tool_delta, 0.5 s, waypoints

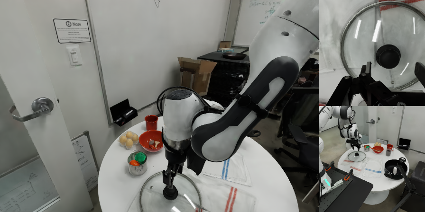R 57 501 380, 1 100 -1, -54 0 -84, 72. Camera 624, 0 46 89, 100 0 0

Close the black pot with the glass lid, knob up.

R491505550500499500501
